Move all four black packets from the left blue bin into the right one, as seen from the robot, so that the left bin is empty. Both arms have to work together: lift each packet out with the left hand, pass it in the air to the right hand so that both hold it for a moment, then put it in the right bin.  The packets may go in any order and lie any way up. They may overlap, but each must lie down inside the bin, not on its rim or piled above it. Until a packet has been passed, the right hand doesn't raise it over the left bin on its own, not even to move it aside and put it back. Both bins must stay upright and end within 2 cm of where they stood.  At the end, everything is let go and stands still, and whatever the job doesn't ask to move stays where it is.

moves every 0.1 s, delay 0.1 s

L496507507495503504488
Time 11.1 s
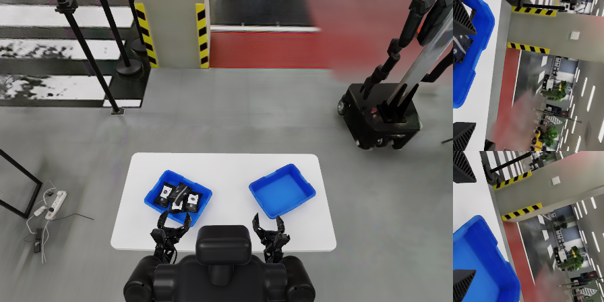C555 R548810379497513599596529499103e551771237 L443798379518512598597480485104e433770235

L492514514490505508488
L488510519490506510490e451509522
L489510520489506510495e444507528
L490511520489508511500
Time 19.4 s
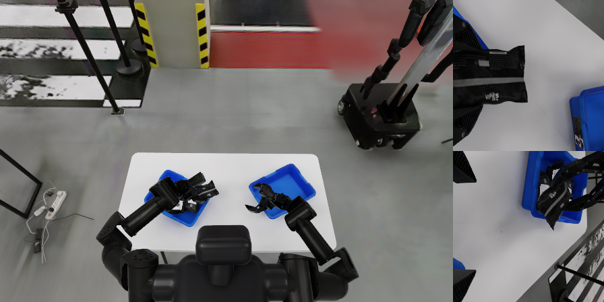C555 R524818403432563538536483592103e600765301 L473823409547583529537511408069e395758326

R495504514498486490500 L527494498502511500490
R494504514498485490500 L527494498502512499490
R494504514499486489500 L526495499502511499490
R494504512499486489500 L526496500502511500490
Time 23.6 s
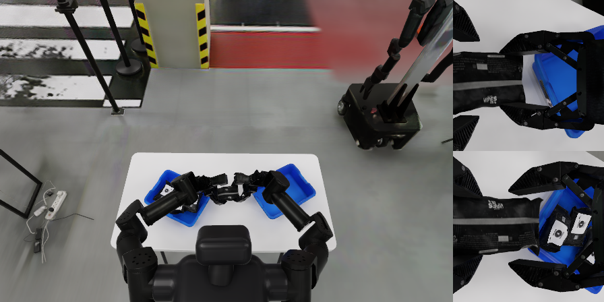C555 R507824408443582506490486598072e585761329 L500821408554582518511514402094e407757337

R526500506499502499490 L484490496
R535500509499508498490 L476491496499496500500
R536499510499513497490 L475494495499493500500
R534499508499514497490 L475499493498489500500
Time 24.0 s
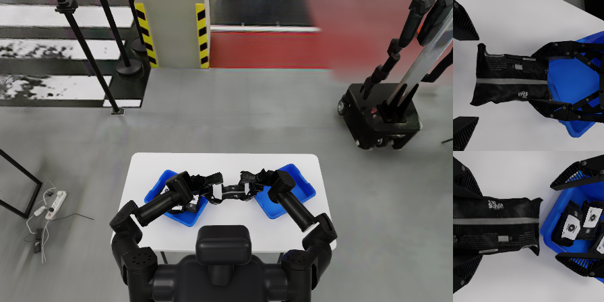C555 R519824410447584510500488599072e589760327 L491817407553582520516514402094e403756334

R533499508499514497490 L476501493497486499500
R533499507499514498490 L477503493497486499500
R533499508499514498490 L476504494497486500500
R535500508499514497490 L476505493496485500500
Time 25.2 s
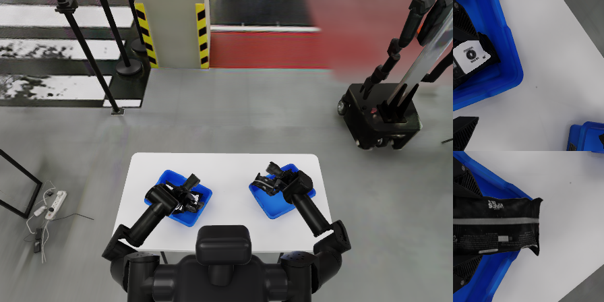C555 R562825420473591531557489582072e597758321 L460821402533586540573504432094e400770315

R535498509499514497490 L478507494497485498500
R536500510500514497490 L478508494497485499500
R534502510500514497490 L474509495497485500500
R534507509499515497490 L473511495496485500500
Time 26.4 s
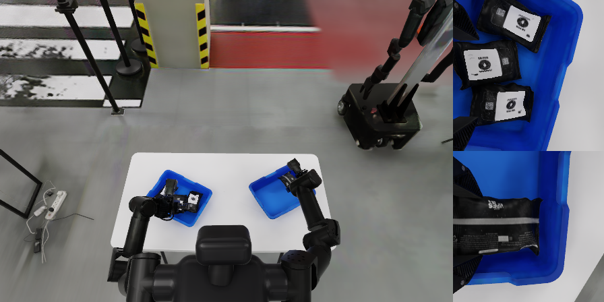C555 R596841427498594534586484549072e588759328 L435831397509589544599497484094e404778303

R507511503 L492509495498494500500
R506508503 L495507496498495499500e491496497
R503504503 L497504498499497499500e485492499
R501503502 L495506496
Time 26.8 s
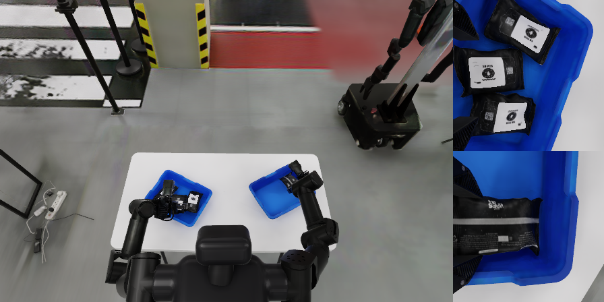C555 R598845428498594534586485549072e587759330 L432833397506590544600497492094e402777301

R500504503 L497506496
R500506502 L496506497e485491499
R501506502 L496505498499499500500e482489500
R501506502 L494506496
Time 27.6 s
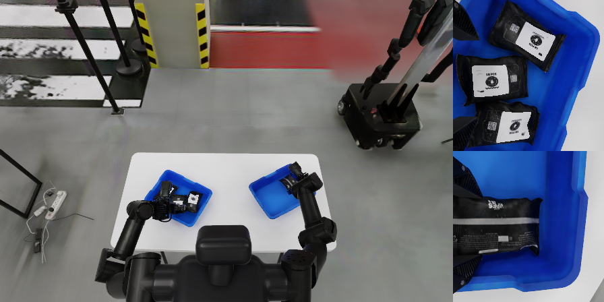C555 R598849428498594534586485549072e585759331 L430836396506590543600497493094e396773300

R500498502
R500498502
R500499502
hold
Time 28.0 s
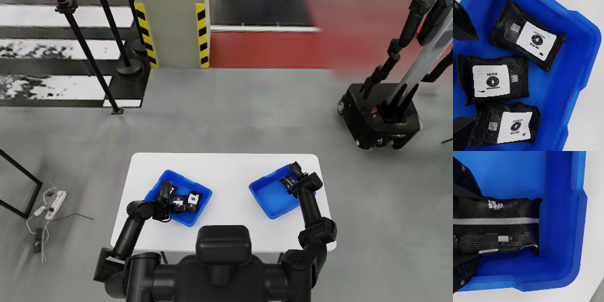C555 R598848429498594534586484549072e585759331 L429836396506590543600497493094e395772301

hold
hold
hold
R500500500500500500514 L502508504
R500500500500500500511 L503516508
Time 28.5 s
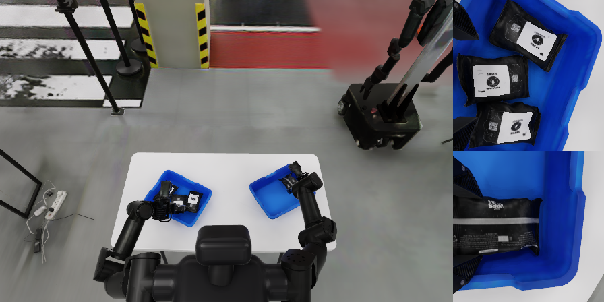C555 R598848429498594534586484548072e585759331 L429837396506590543600497493094e395772301

R500500500500500500509 L504522510
L503522511501501501500
L503515506
L503512504
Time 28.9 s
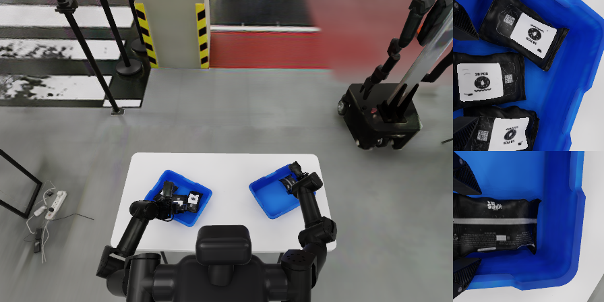C555 R598848429498594534586484548081e585759331 L430845400505590544600498492094e397773304

L502512506
L501511505
L501507503
L501506503
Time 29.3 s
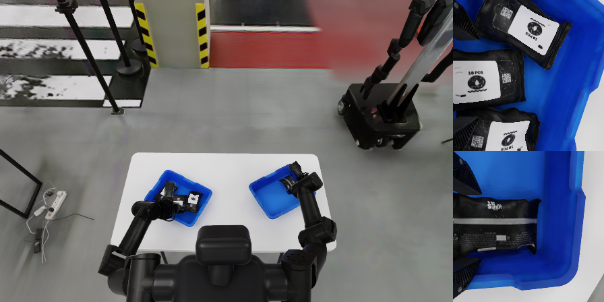C555 R598848429498594534586484548081e585759331 L431849402505590544600498492094e398773305

L501506503
L502507503
L502507503
L501505502
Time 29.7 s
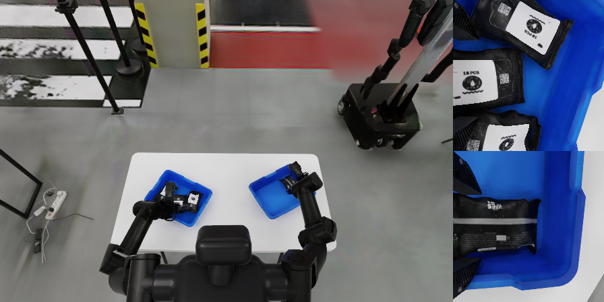C555 R598848429498594534586484548081e585759331 L431852403505590544600498492094e398773306

L500503500500500501500
L500502498500500502500
L501502498
L501501498
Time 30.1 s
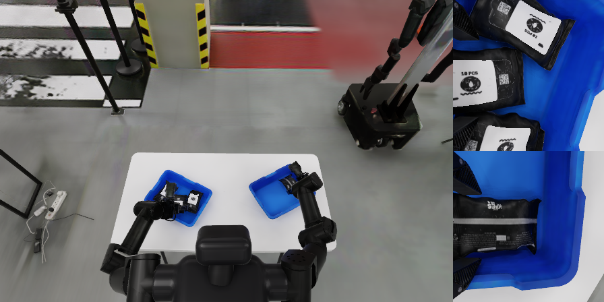C555 R598848429498594534586484548081e585759331 L431853403504590544600500492094e399773306

L501501498
hold
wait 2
L500500500500500500460
L500500500500500500460
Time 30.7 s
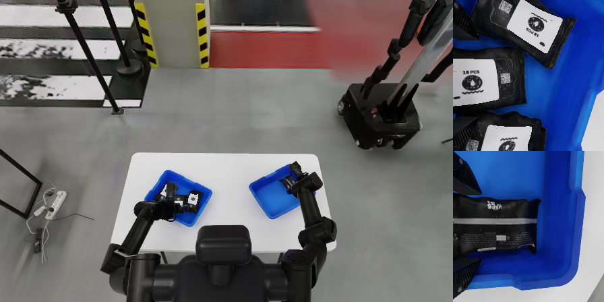C555 R598848429498594534586484548081e585759331 L431853403504590544600499492089e399774306

L500500500500499501460
L499502499499499501460
L500502498499500500460
L499502498499500500460
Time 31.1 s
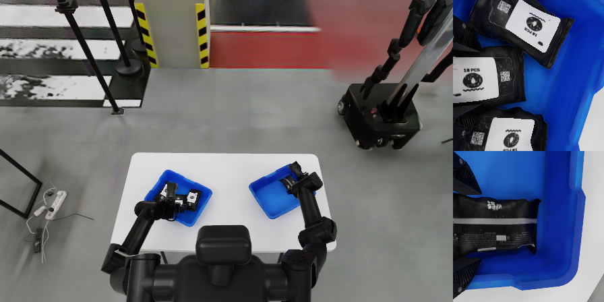C555 R598848429498594534586484548081e585759331 L431852403503590544600500493067e399774306

R497488499 L500492499500500500460
R494477498 L501482500
R484476497 L509473504
R475481494 L515469508
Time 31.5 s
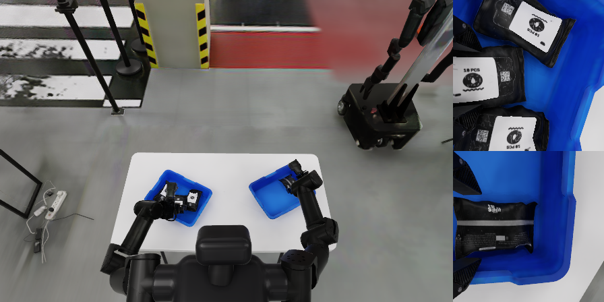C555 R596841428498594534586484548081e587759329 L432848402503591542600501493067e399773307

R468486492500495501500 L522471509502507499490
R468488492501490502500 L522474509503513499490
R469490491501487503500 L520476508504515500490
R469491491501486503500 L520478507505516500490
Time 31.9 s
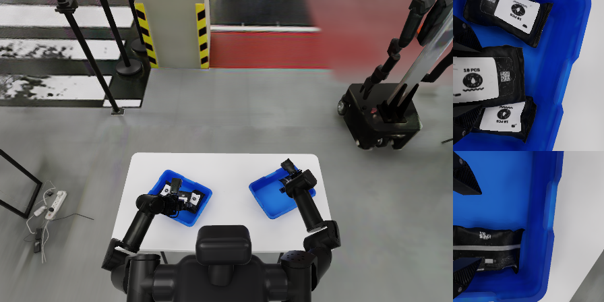C555 R582836425491593534580486558081e590760325 L441839403511590543597499477067e398771311

R469491491502485503500 L520478507505517500490e483480514
R468491491502485503500 L520478507504518501490e484478517
R470492490501485503522 L521479507504518501490
R469491491501485503522 L523479507505517501490
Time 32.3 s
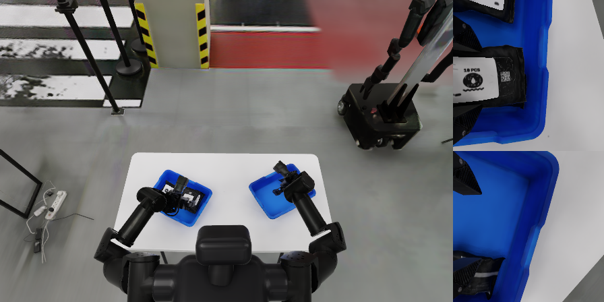C555 R569831422479592534566488574085e594760321 L450832404522588543588500453067e393764316

R470491491501485503517 L523481506505517501490
R468491491501485503507 L525482505504517500490
R469491491501485503500 L525485505504517500490
R468490492502485503500 L526486505504517500490
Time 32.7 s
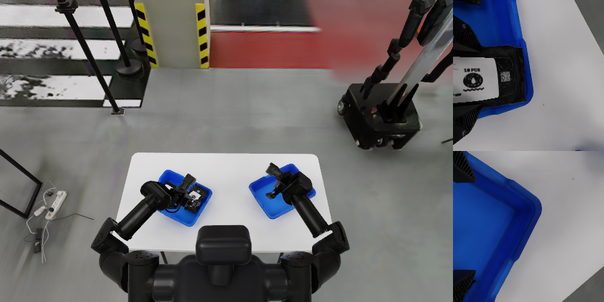C555 R555828418467590529549490587104e596759320 L459827405532586540574503433067e391758322

R469490493502486503500 L526488504504517500490
R468490493502485503500 L527489504505518500490
R468491494502485503500 L527492503504518500490
R468491494501485503500 L528493503504517500490
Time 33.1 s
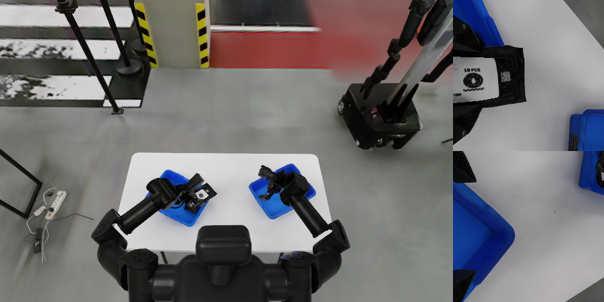C555 R542824415457587523530489595104e596758321 L470824405542584533554506416066e391753327

R468492494501485503500 L527494504504517500490
R469492495502486503500 L528494503504517500490
R469494494502486503500 L527494504504517500490
R468495494502486503500 L529494503503517500490
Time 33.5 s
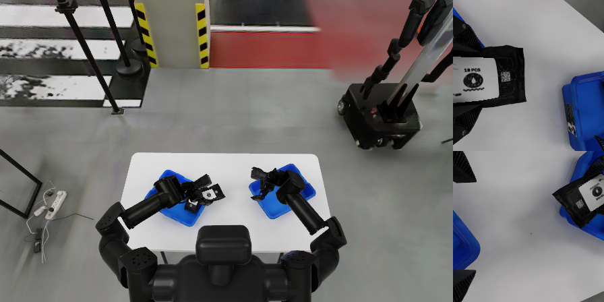C555 R528821412449585515508488599104e593758325 L481823405550583525531510406066e394750333

R469497495501486503500 L527495504504516500490
R472499496501487502500 L525495504504515500490
R482500499501492501500 L516496503502510500490
R485501499500496501500 L515495504502504500490
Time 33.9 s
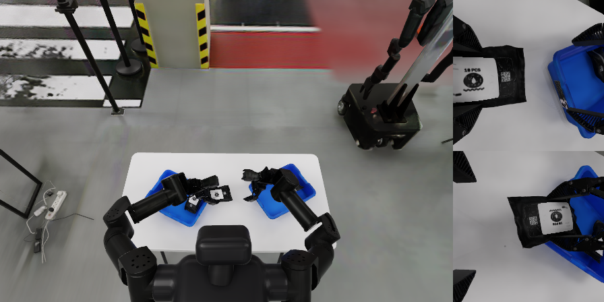C555 R516820410444582507492486599104e589759328 L490823406554582517512513401066e399749338

R486502499 L515496505
R486502499 L517496503
R489502500501499500500 L513496504
R494501500 L508496503
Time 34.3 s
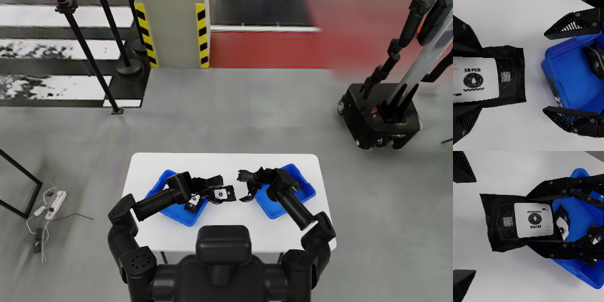C555 R511821409443582506490486599104e586760330 L495823406554583517511513401066e402749340

R496501500 L507496504
R495501500 L508496504
R493502499 L510495503
R493502499 L509496503
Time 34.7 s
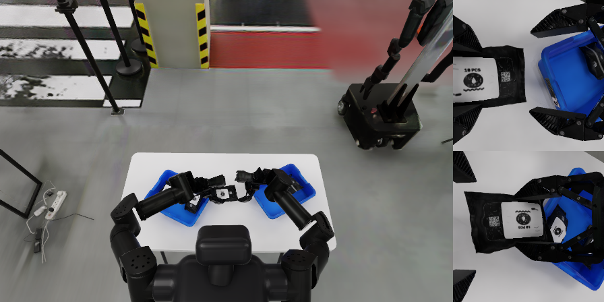C555 R509821409443582506490486598104e585760330 L497823407554583517511513401066e404749341

R492501499 L509496503
R495501499 L507496503
R498500500 L505495503
L502496503
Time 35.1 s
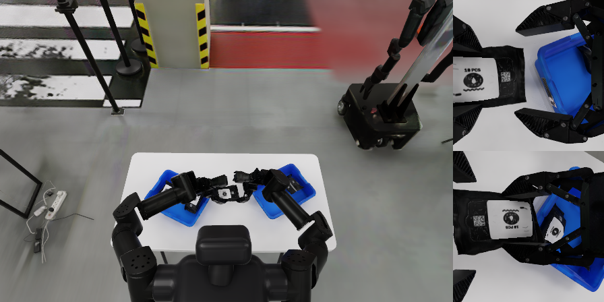C555 R507822409443582506489486598104e584761330 L499823407554583517511513401066e406750342

L502496503
L502496503
L503496503
L502497502
L501498501
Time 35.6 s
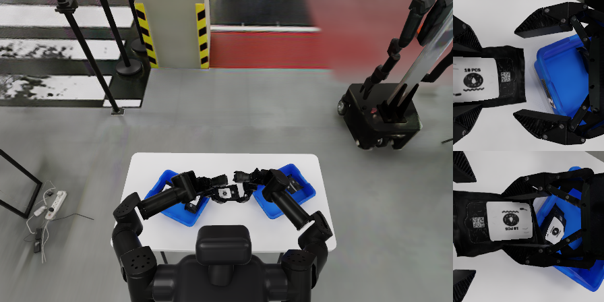C555 R507822409443582506489486598104e584761330 L500822407554582518511514402066e406749342

hold
hold
R500500498500500500460
R500500496500500500460
R501501497500500500460
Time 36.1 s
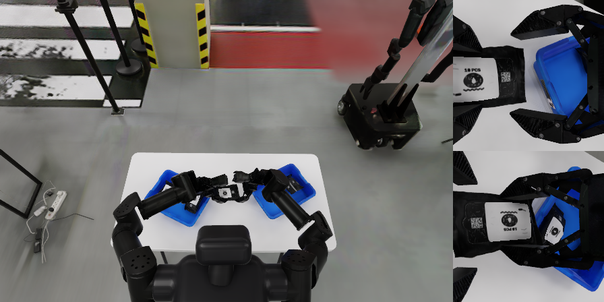C555 R506821408443582506489486598085e584761330 L500822407554582518511514402066e406749342

R502502499499500500460
R502502499499500500460
R502503499499501499460
R501503499500501499460
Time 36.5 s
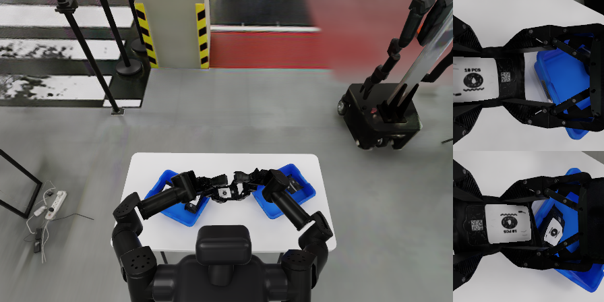C555 R507821408443582505489486598067e584761330 L499822408554582518511514402066e406749342

R501502500500500500460
R501502500 L501499500500501499529
R501502500 L502499499500501499529
R501502499 L500500499499500500525
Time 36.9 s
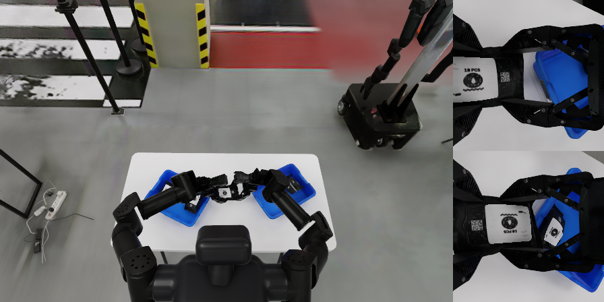C555 R507822408443582506489486598066e584761330 L500821407555582518510514402084e406749342

L498502500499499501510
R511499502500501500490 L491497500
R523499504500502500490 L484491498
R531501506500509502490 L478491497500497500500
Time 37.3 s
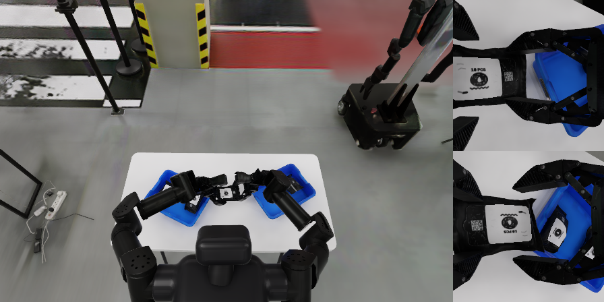C555 R511822409444582506491486599066e586761328 L497820407555582517511514402094e403749341

R533502506499515503490 L476493497499495500500
R533502504499516503490 L476499496497490499500
R532500505499516503490 L478501497497487499500
R532501504499516503490 L478503495496486499500
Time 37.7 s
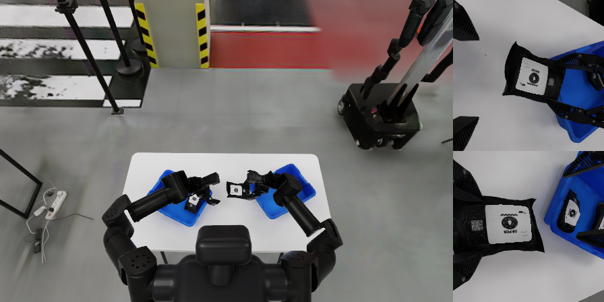C555 R525823412443580518514488598057e593761321 L488818406553582523524511404094e397748337

R532501504499516503460 L479503496496486499500
R533502504499516503462 L478505497496486499500
R533501505500517503473 L479505496496486499500
R500500500500500500487 L500500500500500500500
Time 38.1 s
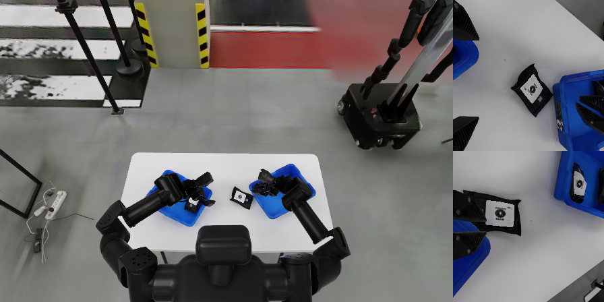C555 R539824414446578532539489592000e597762315 L479819405548583529544506410094e394750332

R500500500500500500500 L500500500500500500500
R503497504501504501500 L495501500499496500500
R508500501 L494503498
L499502498
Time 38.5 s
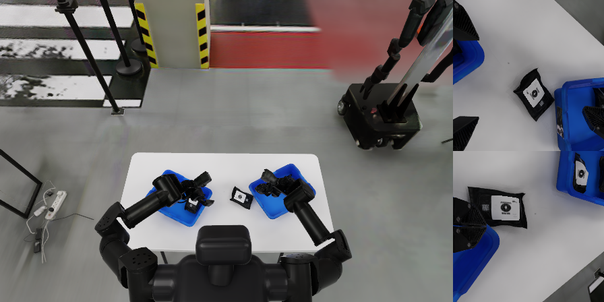C555 R540824414447579532539489591000e597762314 L479819406549582529544506410094e393751331

L499502499
L499502499
L499502499
R488501500497499496540 L487504498498493500494
R478503499494498492540 L475506497496486499494
R466500501494497491540 L470507496496483499495
